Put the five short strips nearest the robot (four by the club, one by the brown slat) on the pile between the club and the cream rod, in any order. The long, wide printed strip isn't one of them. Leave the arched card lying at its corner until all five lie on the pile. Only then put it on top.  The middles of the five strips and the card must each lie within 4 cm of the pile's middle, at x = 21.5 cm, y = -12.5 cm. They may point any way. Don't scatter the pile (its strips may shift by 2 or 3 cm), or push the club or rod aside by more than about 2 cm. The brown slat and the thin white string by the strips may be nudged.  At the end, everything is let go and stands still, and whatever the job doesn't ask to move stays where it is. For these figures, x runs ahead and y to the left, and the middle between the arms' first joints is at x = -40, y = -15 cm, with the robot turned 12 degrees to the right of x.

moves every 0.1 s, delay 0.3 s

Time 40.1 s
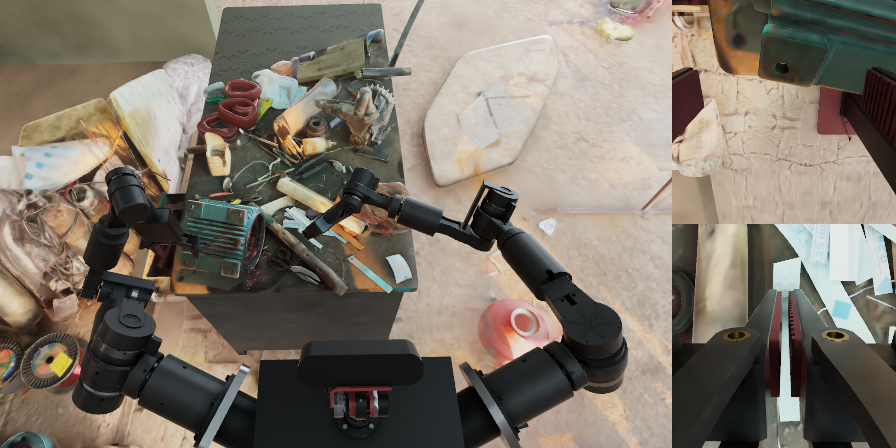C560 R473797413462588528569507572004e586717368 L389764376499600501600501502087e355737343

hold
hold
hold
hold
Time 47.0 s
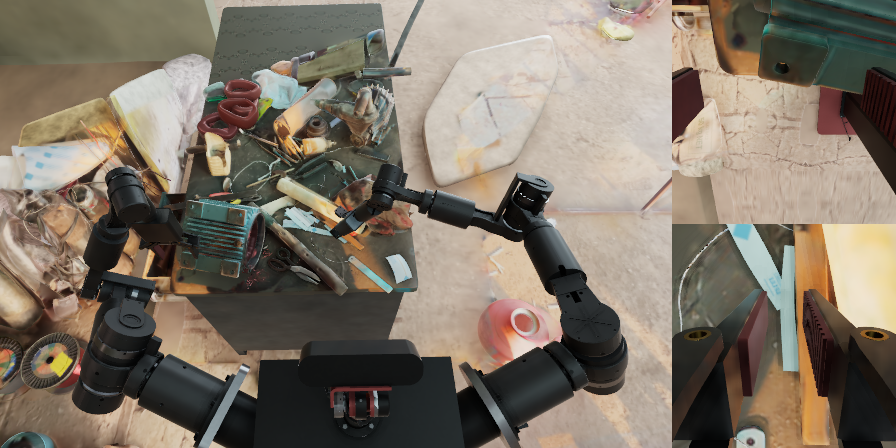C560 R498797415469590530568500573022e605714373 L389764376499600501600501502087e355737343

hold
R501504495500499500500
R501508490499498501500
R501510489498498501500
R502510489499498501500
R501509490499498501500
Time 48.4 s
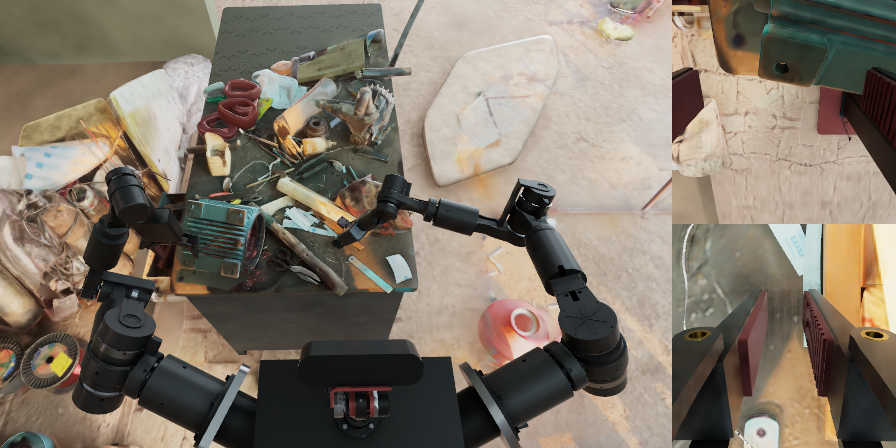C560 R498804410465590527565502576022e608718372 L389764376499600501600501502087e355737343

R496500492
R496500493
R498495495
R498490498
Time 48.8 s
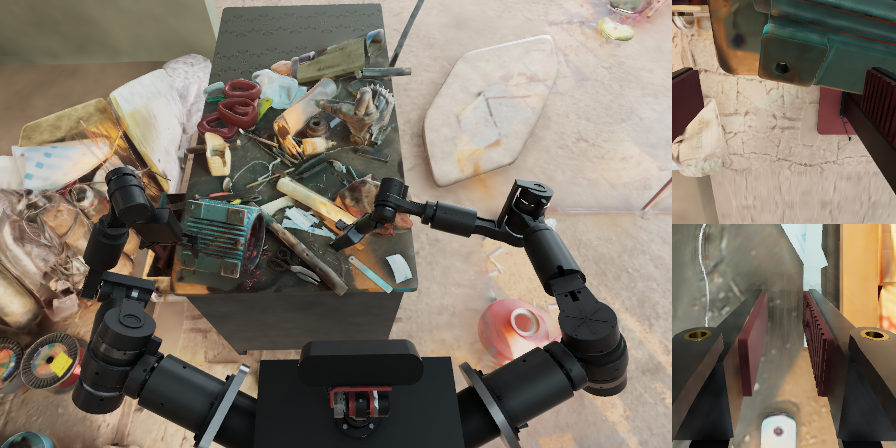C560 R496804407466590527566502575022e607718372 L389764376499600501600501502087e355737343

R502489503501500499500
R506490507502501499500
R507490509502502499500
R505494506
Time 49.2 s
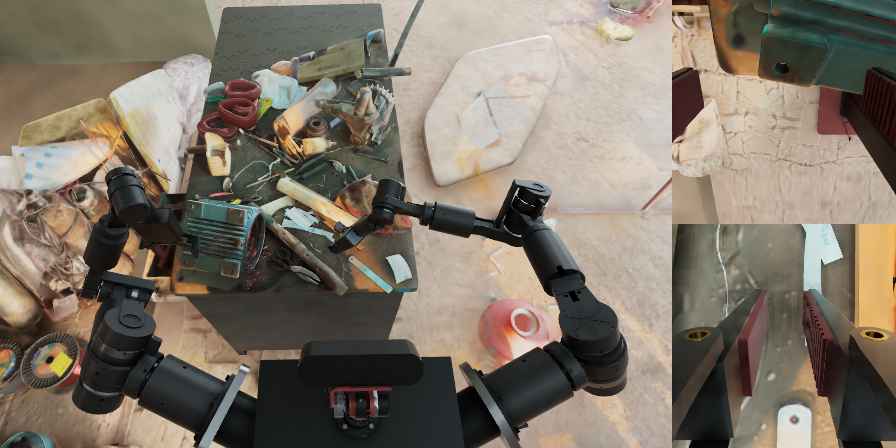C560 R496802405467590526565502576022e607717372 L389764376499600501600501502087e355737343

R502498503
R500499501
hold
hold
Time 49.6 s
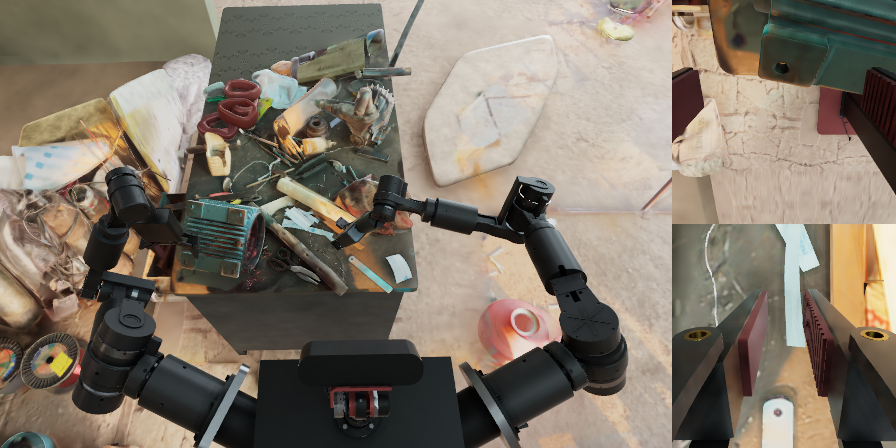C560 R498800407468590528567500574022e607716373 L389764376499600501600501502087e355737343

hold
hold
hold
hold
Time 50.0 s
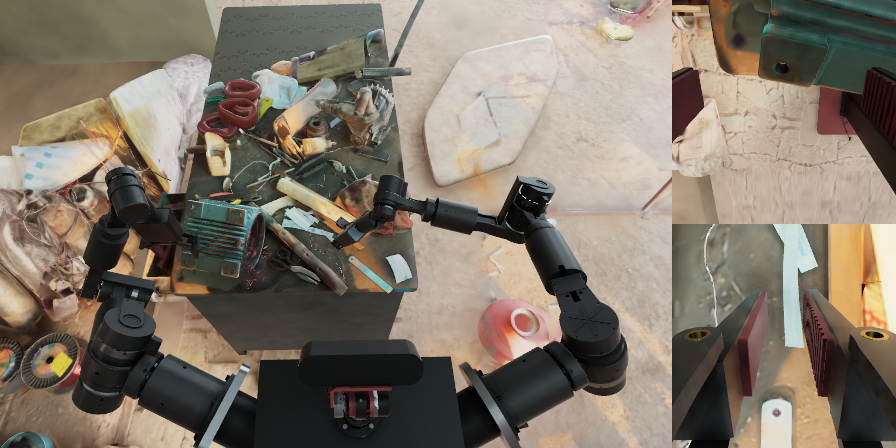C560 R498800407468590529567500574022e607716373 L389764376499600501600501502087e355737343

hold
hold
hold
hold
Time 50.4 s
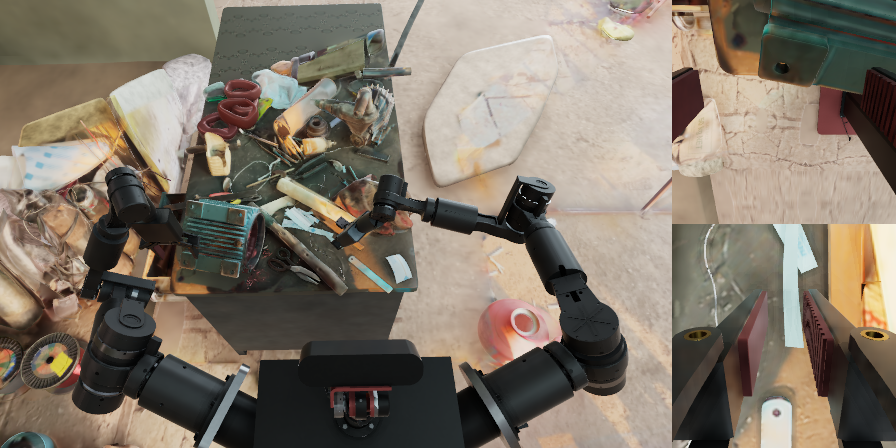C560 R498800407468590529567500574022e607716373 L389764376499600501600501502087e355737343

R502505500500498500500
R505510500500496500500
R505510500500496500500
R503510500
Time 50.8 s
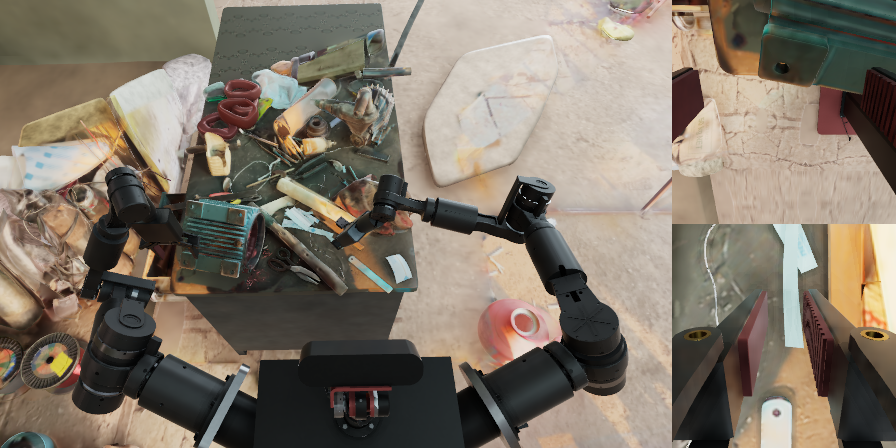C560 R498799407467590529566500575022e608716373 L389764376499600501600501502087e355737343

R500510500
R500507500
R500505500
R500503500
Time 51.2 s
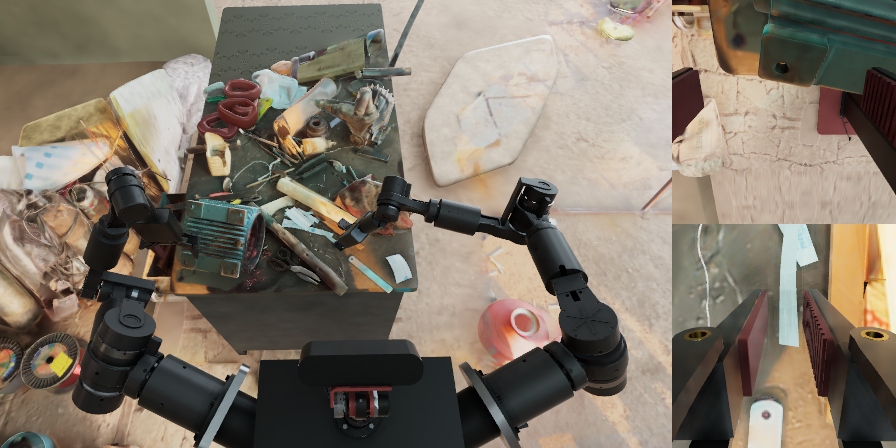C560 R499803408466590527563500578022e609717372 L389764376499600501600501502087e355737343

R500502499500500500495
R500501500500500500495
R500501500500500500495
R500500500500500500495
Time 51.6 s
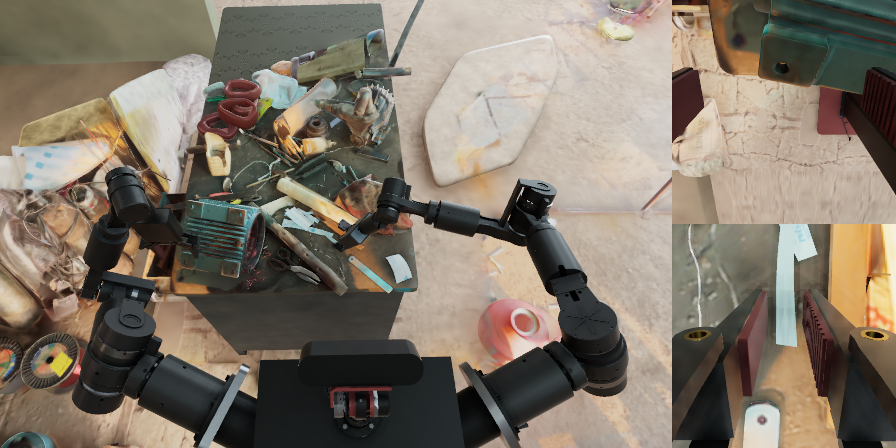C560 R499804408466590527563500578019e609718372 L389764376499600501600501502087e355737343

R500500500500500500495
R500501500500500500495
R500500500500500500495
R500500500500500500495
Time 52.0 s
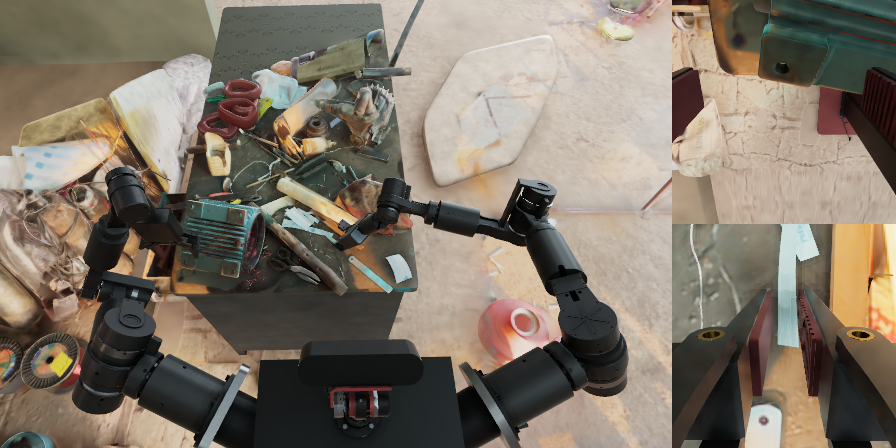C560 R499804408466590527563500578012e609718372 L389764376499600501600501502087e355737343

R500500500500500500495
hold
hold
hold
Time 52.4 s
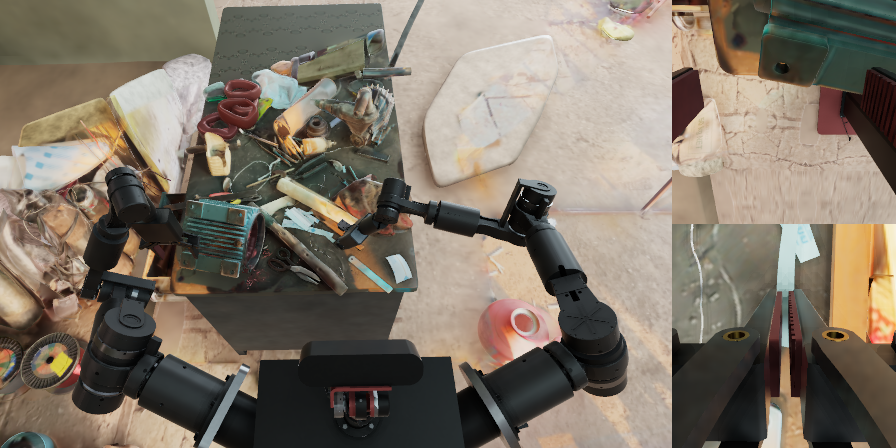C560 R499804408466590527563500578001e609718372 L389764376499600501600501502087e355737343

hold
R499494501
R499488501
R499492500
R499491500
R500487500
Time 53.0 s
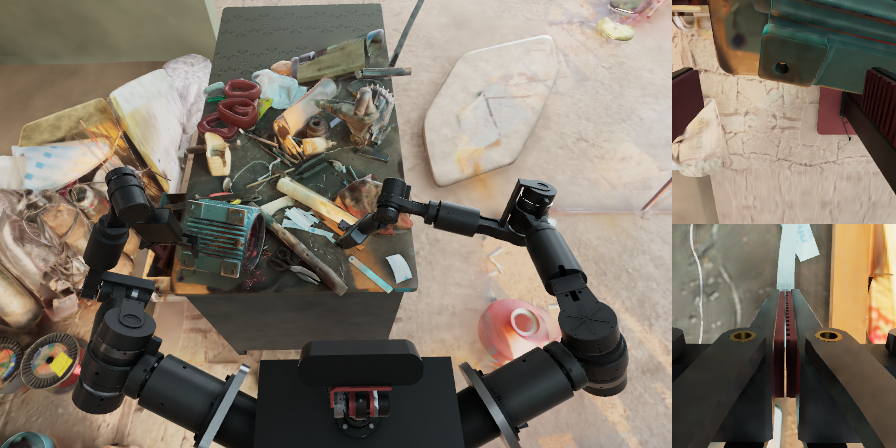C560 R499804407467590527563500578001e609717372 L389764376499600501600501502087e355737343

R500485501
R500491501
R500497500
hold
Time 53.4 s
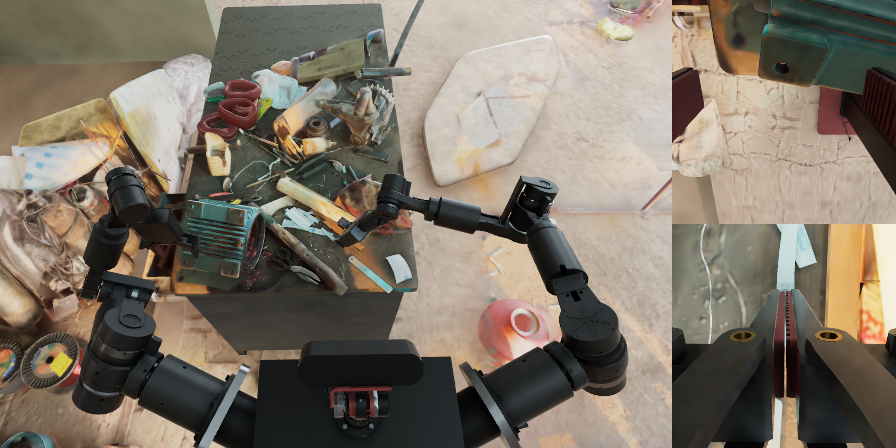C560 R499799408467590527563500578001e609715373 L389764376499600501600501502087e355737343

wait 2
R495500503
R490500507500501500500
R488499508
R487499508501501500500
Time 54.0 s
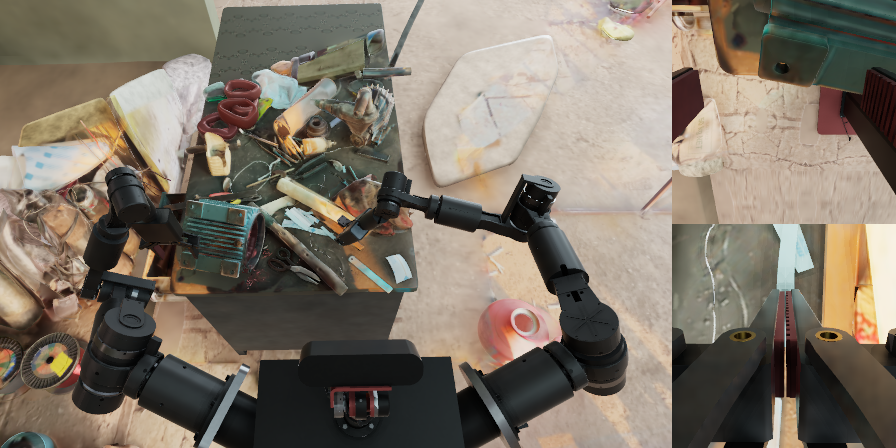C560 R498798408467590527563500578001e608715373 L389764376499600501600501502087e355737343

R487499508
R487499508500501501500
R487500508
R492500505
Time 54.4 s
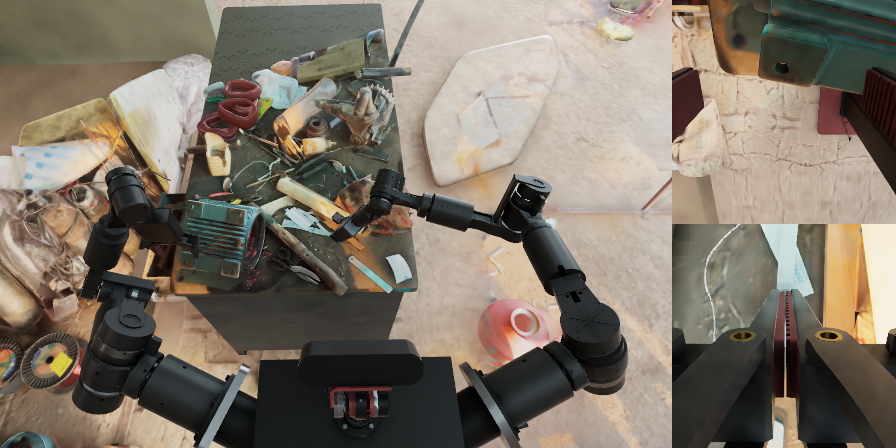C560 R494798411468590528564499577001e603715373 L389764376499600501600501502087e355737343

R492499505500501500500
R489499507
R487499507501501500500
R487500508
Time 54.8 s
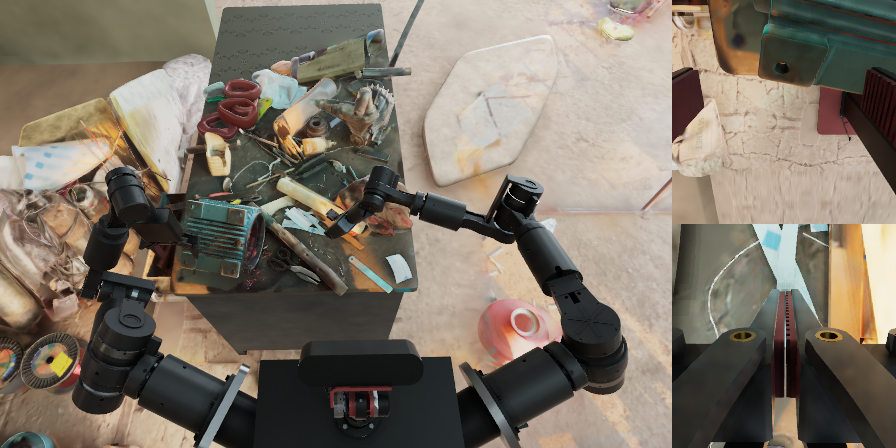C560 R490798414467590529565500576001e598715372 L389764376499600501600501502087e355737343

R487500508500501501500
R488499508
R488499508500501500500
R492500505
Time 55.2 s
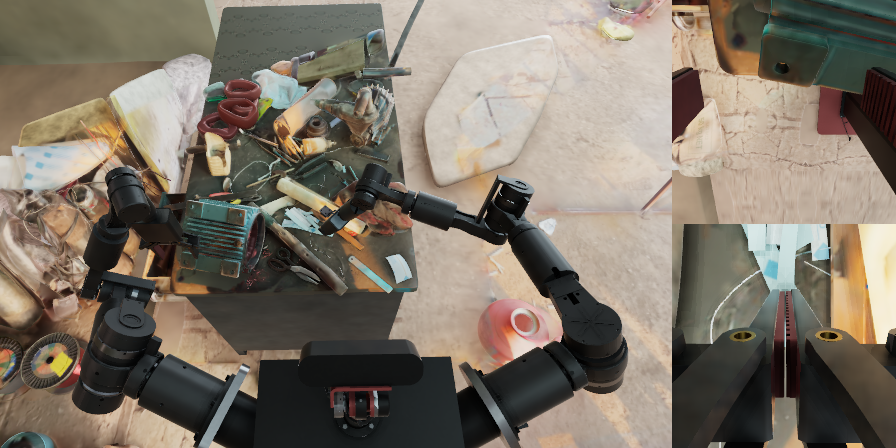C560 R485798418467590530567500575001e593714371 L389764376499600501600501502087e355737343

R491499504501501501500
R489499507
R487500508
R487500508500501500500
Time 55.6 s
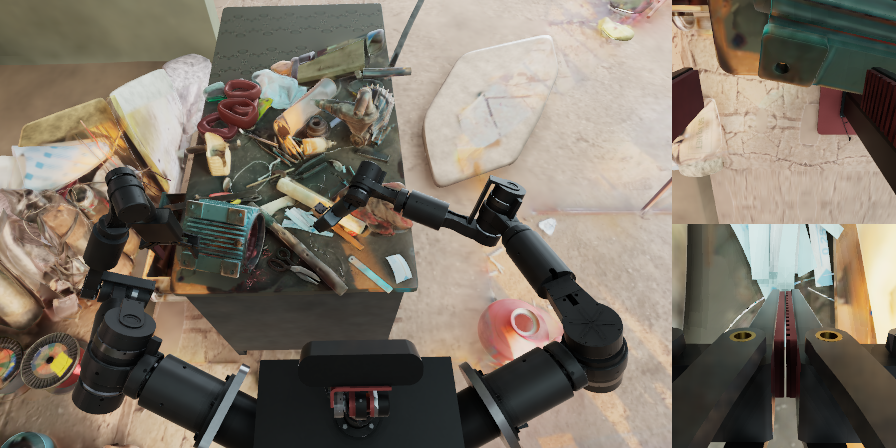C560 R481798420467589531568499574001e587714370 L389764376499600501600501502087e355737343

R488499507
R487499507500501501500
R487499508
R492500505
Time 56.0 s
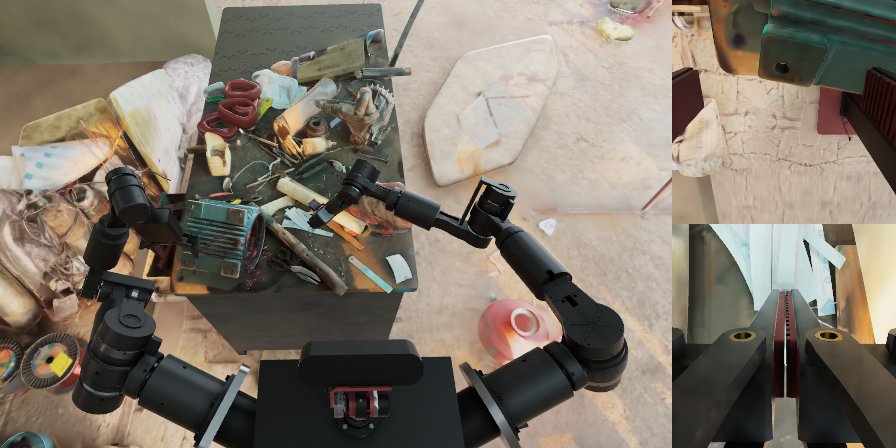C560 R475798424467589531568499573001e581713368 L389764376499600501600501502087e355737343

R493503504
R492507505
R492506504
R496505501
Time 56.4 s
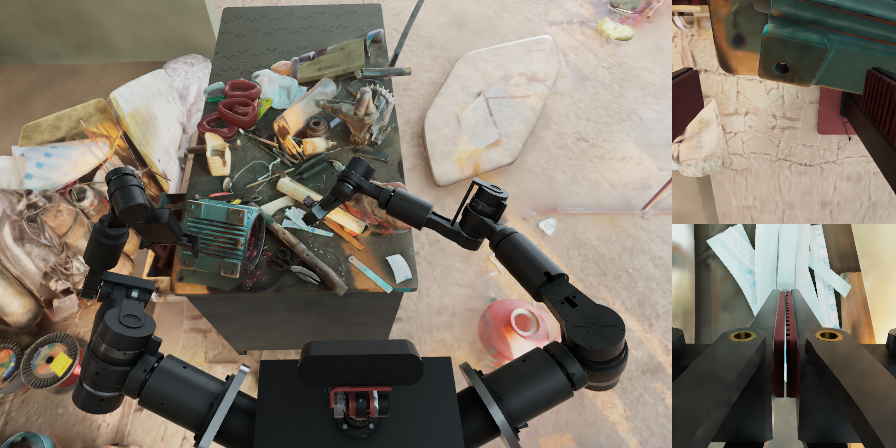C560 R472798426467589531569500573001e576712366 L389764376499600501600501502087e355737343

R499505500
R500503500500501500523
R500501500500501500523
R499500500500500500517
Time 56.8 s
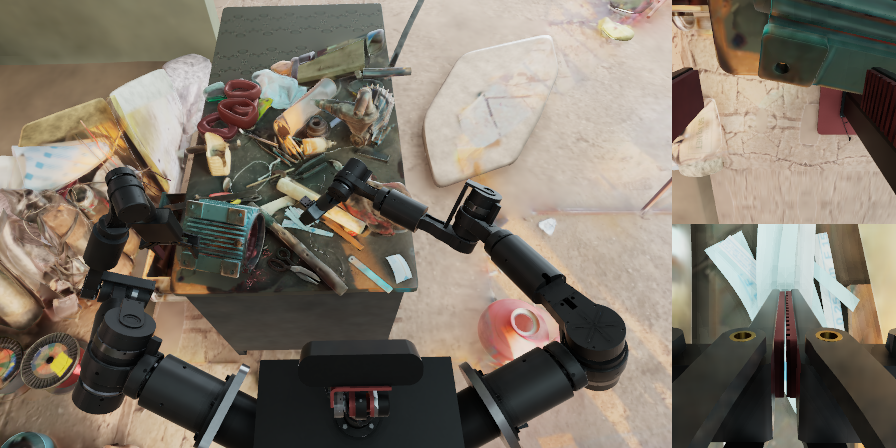C560 R470800428467589532569500572003e573712364 L389764376499600501600501502087e355737343

hold
hold
hold
hold
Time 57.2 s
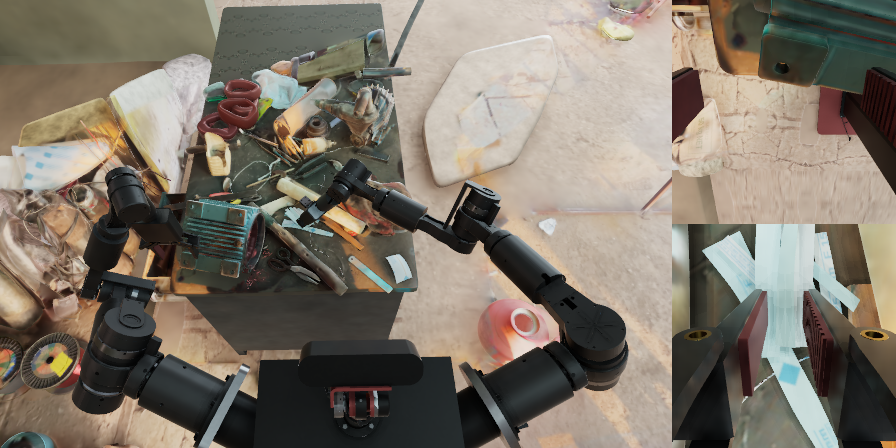C560 R470801428467589532569500572021e573712364 L389764376499600501600501502087e355737343

R500494499
R500488500
R500486500
R500488500
R500488501501500500540
R500486501500500500540
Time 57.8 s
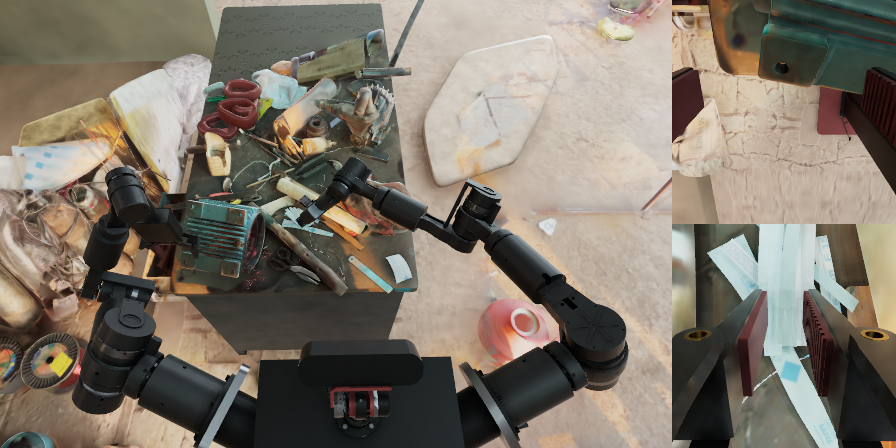C560 R470797427467589532569500572021e573711365 L389764376499600501600501502087e355737343

R501485501500500500534
R500489500500500500515
R500496500500500500505
hold
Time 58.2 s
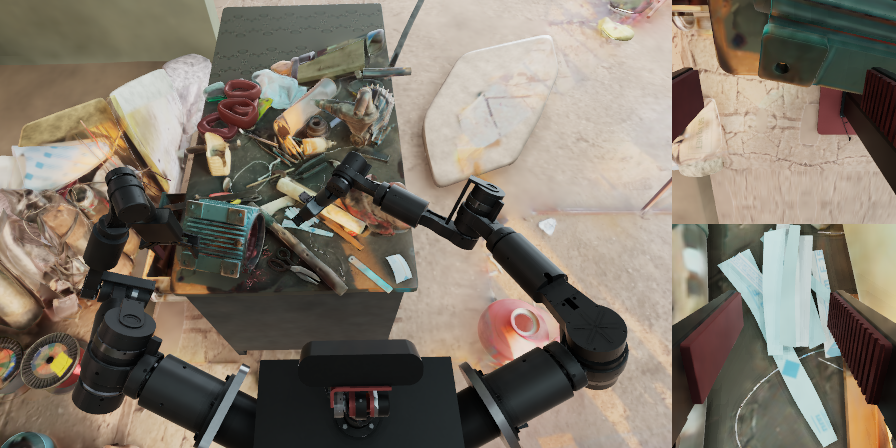C560 R470792427467589532569500572062e574709366 L389764376499600501600501502087e355737343

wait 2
R501498501e501499501
R504496502501501500500e505499503
R508492503502503501500e512499506
R513489503503504501500e518498508
R519489502503505501500e522497510
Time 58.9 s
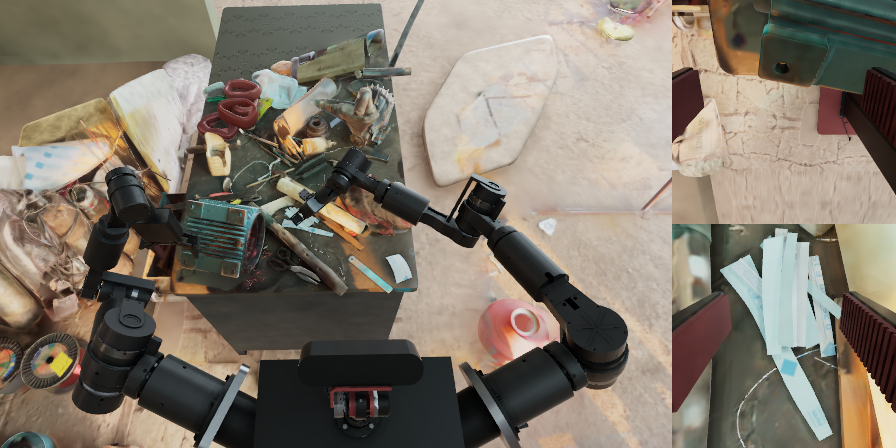C560 R470790428467589532570500571065e576708367 L389764376499600501600501502087e355737343

R523490499503506501500e527496511
R529491496503506500500e530494511
R534494491503506500500e534493511
R539497486502507500500e538493510
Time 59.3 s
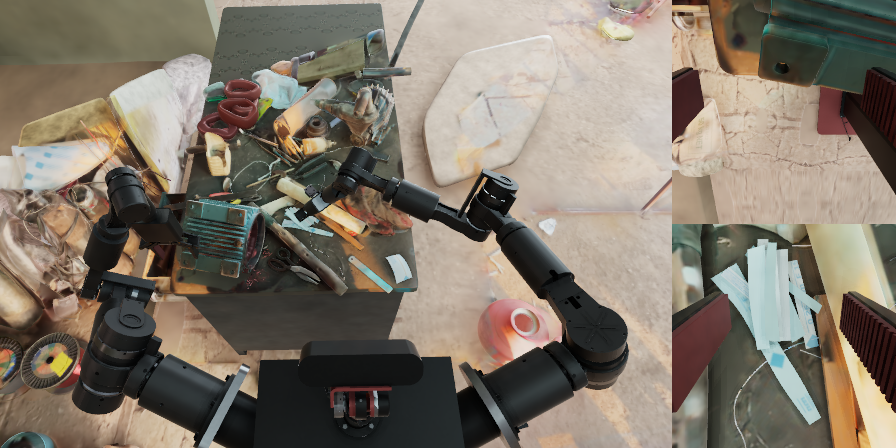C560 R477784428467586539576500565065e584706371 L389764376499600501600501502087e355737343

R545502480502507500500e540492508
R550506475501507500500e542490507
R553510468500506499500e541490504
R557513466500507498500e541489502
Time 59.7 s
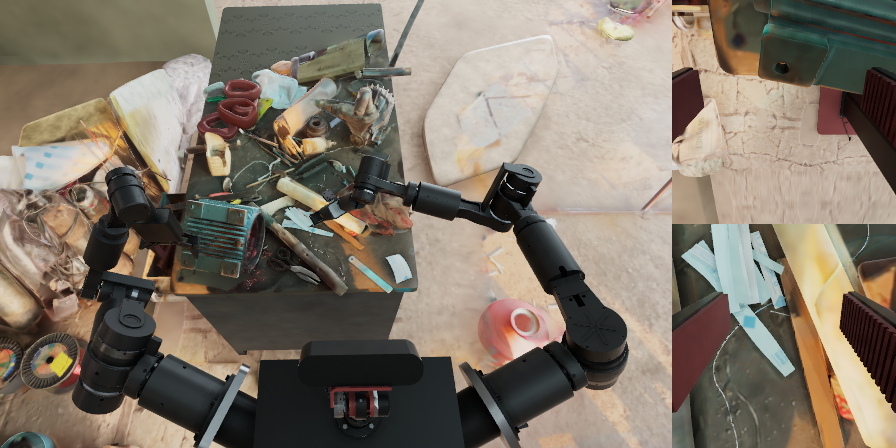C560 R492783422471585544584500555065e599703375 L389764376499600501600501502087e355737343

R559514462499507499500e539488500
R559514461498506499500e539488498
R558513462498506498500e535489497
R553511463497505498500e530490496
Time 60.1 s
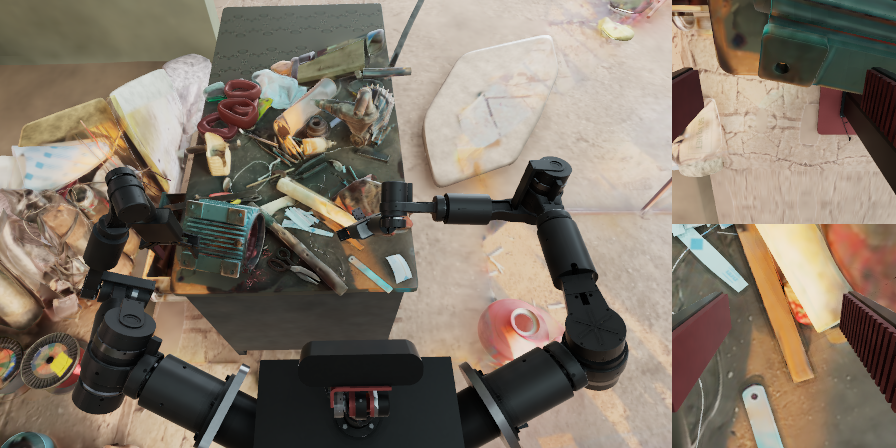C560 R518789406477586546590501543065e617698376 L389764376499600501600501502087e355737343

R546509465497504498500e526491496
R539506472498505499500e520492496
R529505478498503499500e515494497
R517503488e509497498
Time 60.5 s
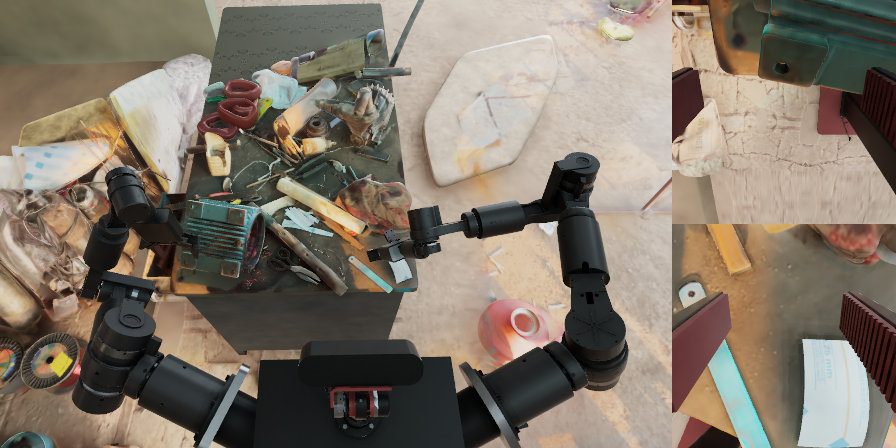C560 R537793392482588544593501536065e627695375 L389764376499600501600501502087e355737343

R507501496e504499499
hold
hold
hold
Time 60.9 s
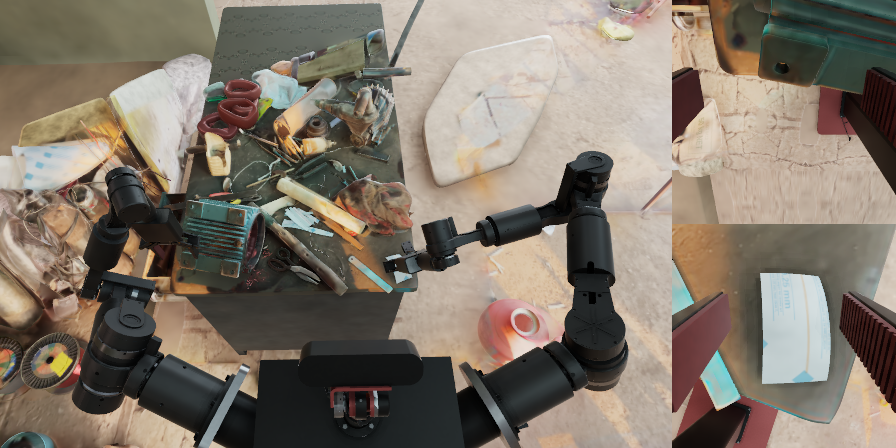C560 R545794387484589543594500534065e632693374 L389764376499600501600501502087e355737343

hold
R502506500
R503511500500499500500
R504514500
R504511501500499500500e501493500
R502512500e497492501
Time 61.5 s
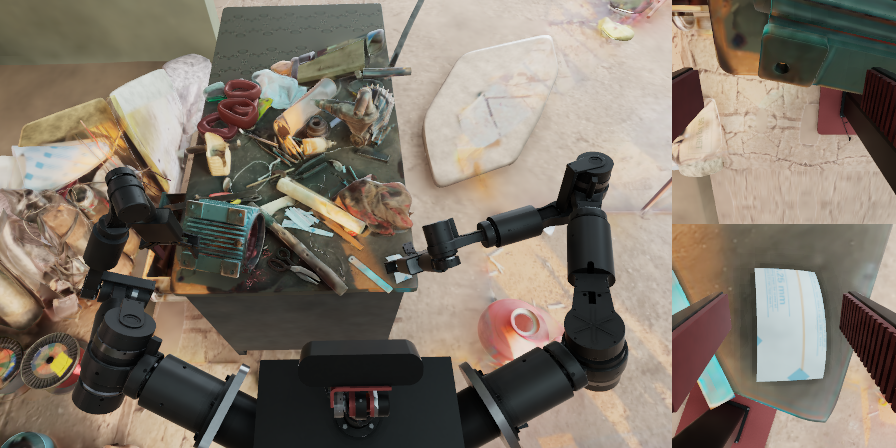C560 R546796386484589543594500534065e633693374 L389764376499600501600501502087e355737343

R500513500
R500512499
R500508500
R500505500e495493502
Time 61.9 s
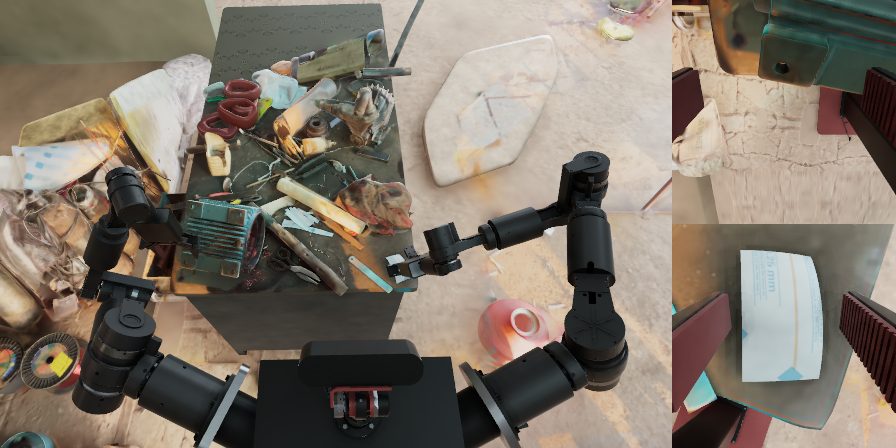C560 R547801387484589543594500535065e633693374 L389764376499600501600501502087e355737343

R500502500500500500495e495491502
R499499500500499500495
R499499500500499500495
R500500500500500500495
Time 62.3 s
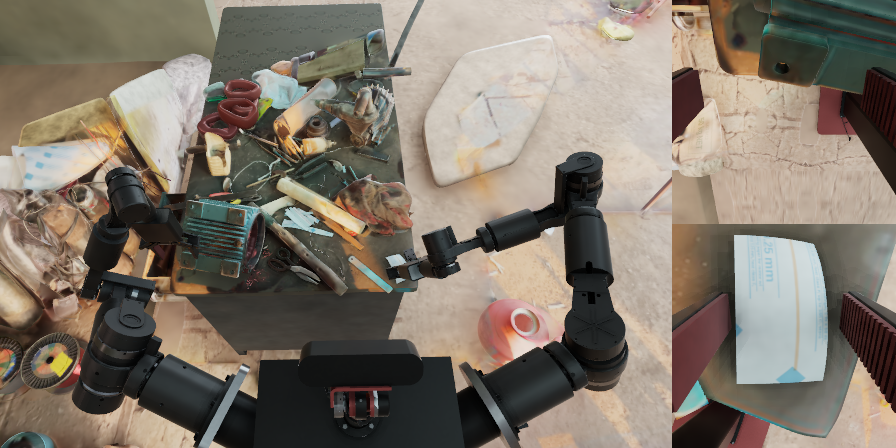C560 R548804386484589543594500535065e632693374 L389764376499600501600501502087e355737343

R500500500500500500495
R500500500500500500495
R500500500500500500495
R500500500500500500495
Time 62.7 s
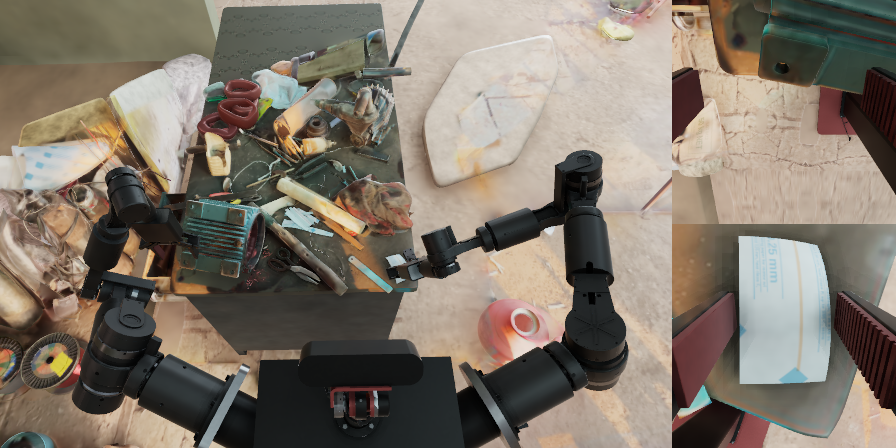C560 R547804386484589543594500535055e631692375 L389764376499600501600501502087e355737343

R500500500500500500495
R500500500500500500495
R500500500500500500495
R500500500500500500495
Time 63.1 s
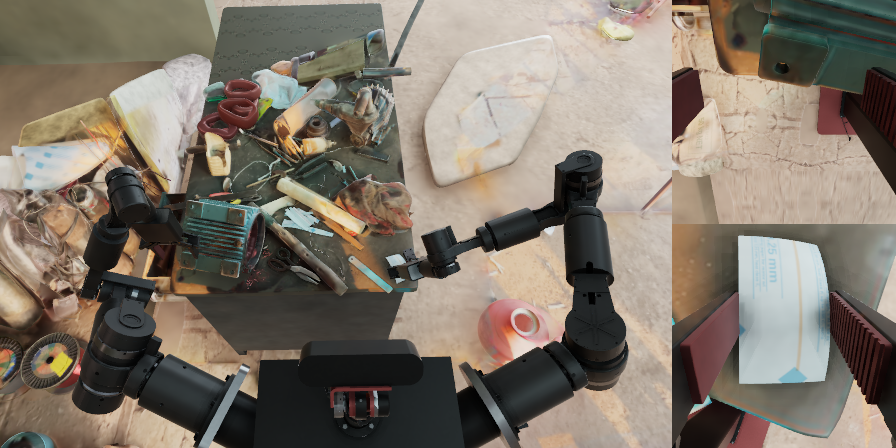C560 R547804386484589543594500535052e631692375 L389764376499600501600501502087e355737343

R500494500500500500508
R499488500
R499485501
R499485501e497481501
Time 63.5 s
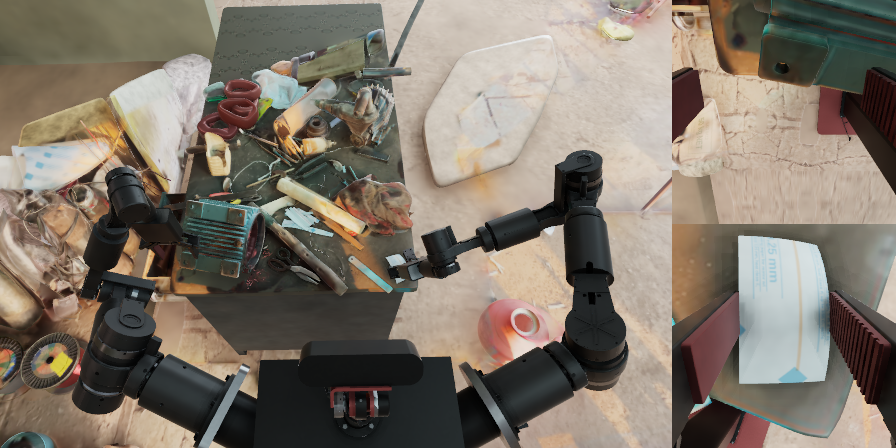C560 R548804386484589542594500535051e631691375 L389764376499600501600501502087e355737343

R500490501e496481501
R500490502
R500487501
R500485501
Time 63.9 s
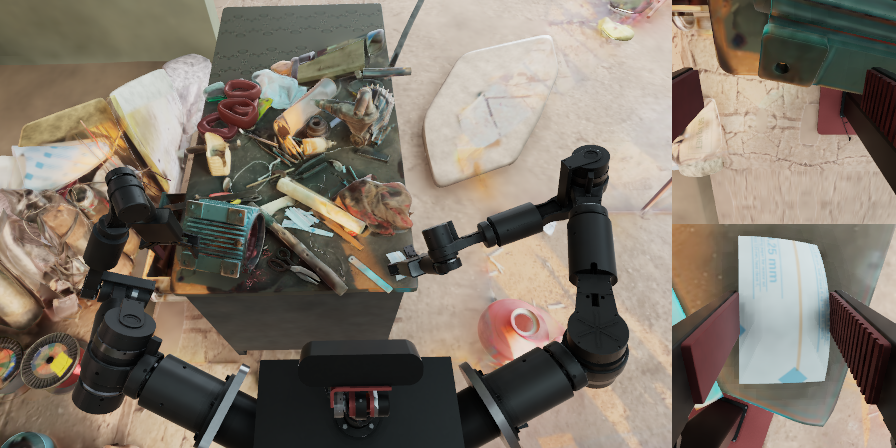C560 R547798386484589543594500535051e631686375 L389764376499600501600501502087e355737343

R499485501e497480499
R499490501e495481499
R500495501
hold
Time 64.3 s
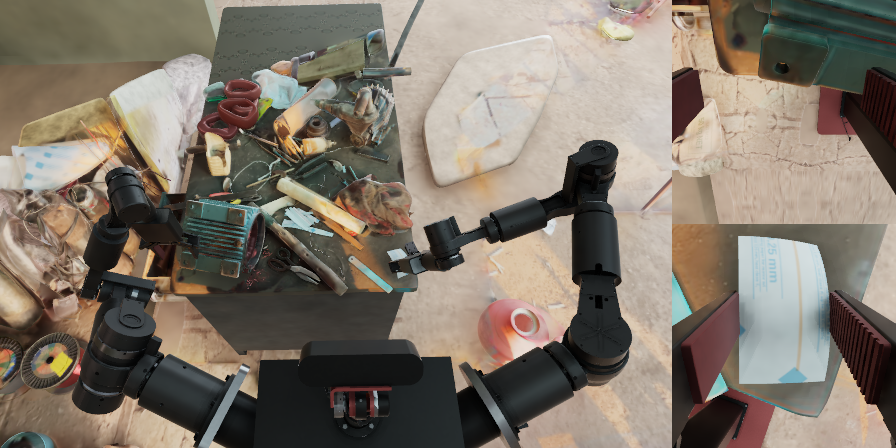C560 R547793386484589542594500535051e631682375 L389764376499600501600501502087e355737343

hold
hold
hold
R497500502e498501501
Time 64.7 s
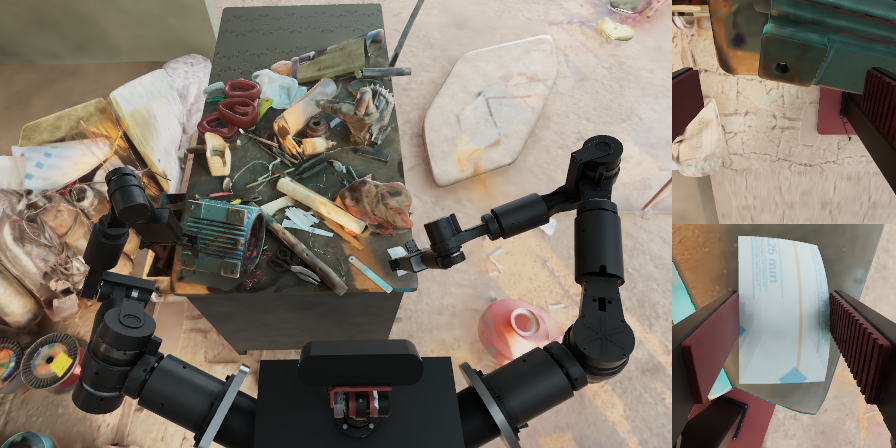C560 R547792387484589543594500535051e630678375 L389764376499600501600501502087e355737343

R488498507501498501500e495503502
R477496514502496501500e491506503
R467494521503495501500e486509504
R457493526503494502500e482511505
R449490529504493503500e479513505
R443488532504492503500e475515504
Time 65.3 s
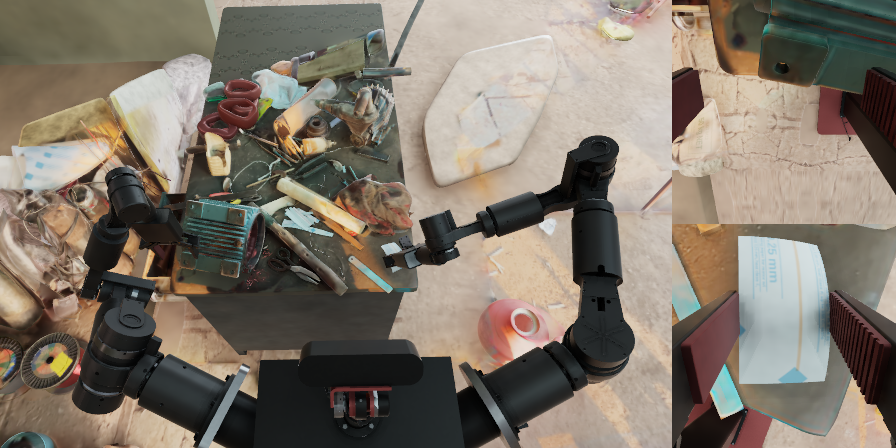C560 R537789394480587545591499542051e625681376 L389764376499600501600501502087e355737343

R440486534504492503500e473518504
R438485536504493503500e470520503
R438486535503492503500e468521501
R440486533502492503500e468521499
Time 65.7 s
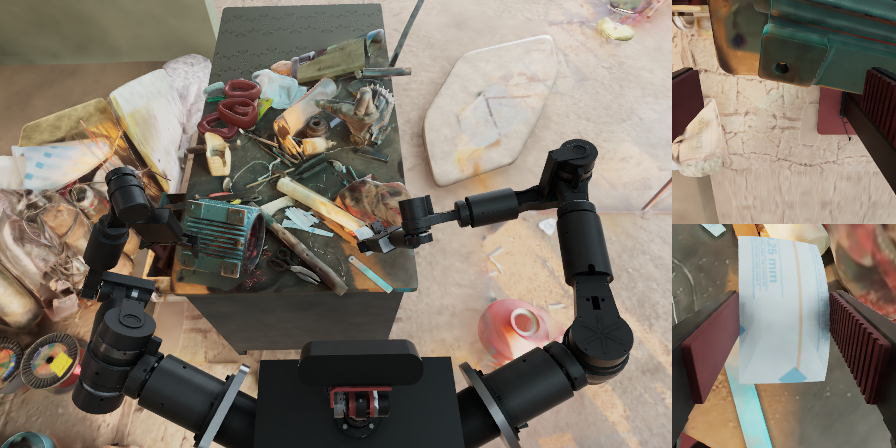C560 R516785406472584547586499552051e617686377 L389764376499600501600501502087e355737343

R445488532502494503500e466521497
R449492530502494502500e466522495
R454498527501494501500e466522493
R461503524499495501500e467521492
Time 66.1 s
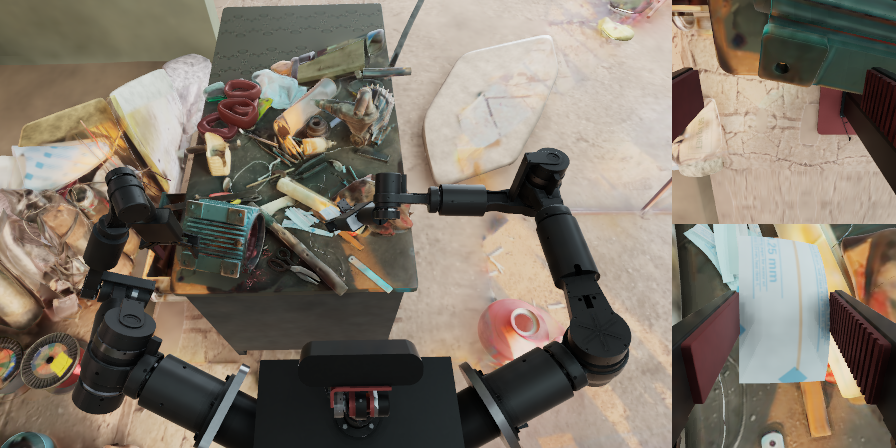C560 R491779420464580547578499562051e604695376 L389764376499600501600501502087e355737343

R467508519499495501500e470519490
R473513515498496500500e471518489
R479518510497496499500e472517489
R482521505497497499500e476515489
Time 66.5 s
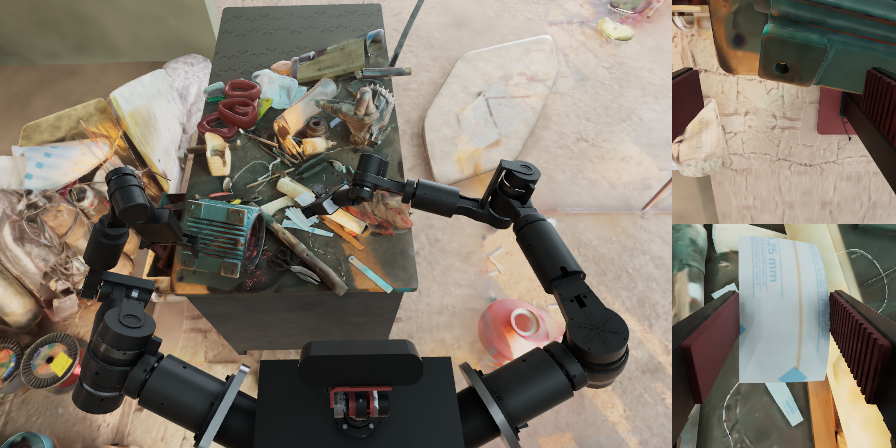C560 R474779431459580544571498570051e590703373 L389764376499600501600501502087e355737343

R487522502497497499500e479513489
R490521499497497499500e483511490
R493519497497498499500e487508492
R495515497498498499500e490506494
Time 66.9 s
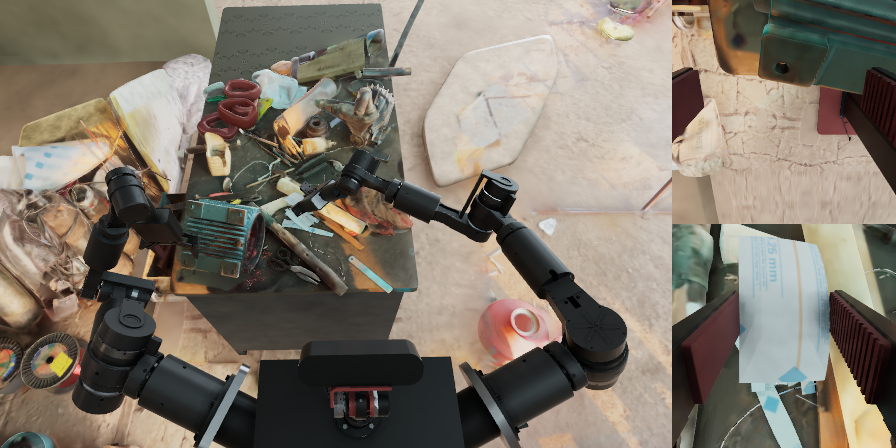C560 R466787434458582539566498575051e580709369 L389764376499600501600501502087e355737343

R497509498e495504497
R499504498e499502499
hold
hold
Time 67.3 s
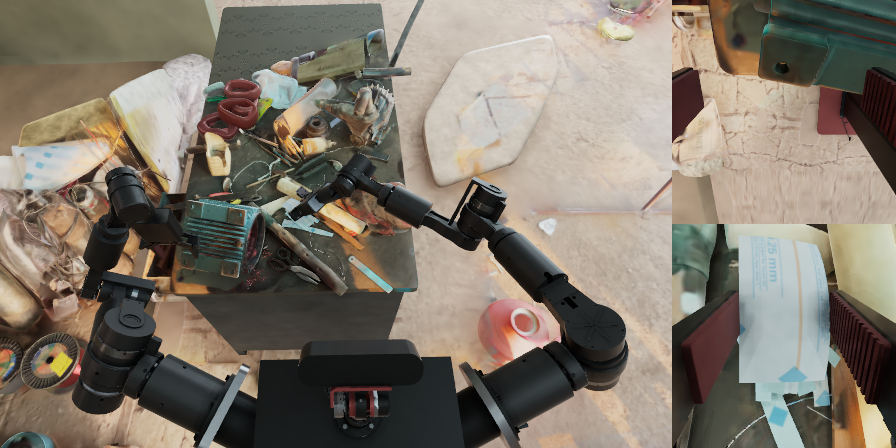C560 R465793433458583536564499577051e576712366 L389764376499600501600501502087e355737343

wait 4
R500506500
R500512500
R500514500
R500512500
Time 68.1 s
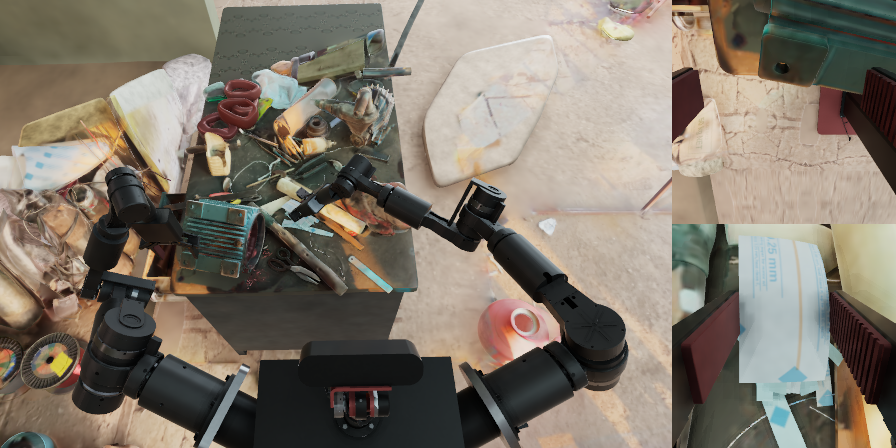C560 R464794433458583536564499577051e575713365 L389764376499600501600501502087e355737343

R500508500
R500506499
R500503499500500500514
R500501500500500500512
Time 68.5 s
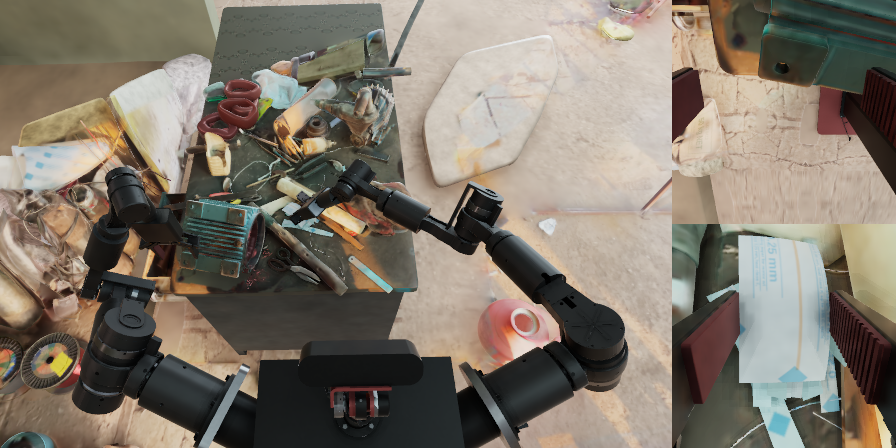C560 R465799433458583536564499577051e575714365 L389764376499600501600501502087e355737343

R500500500500500500509
hold
hold
hold
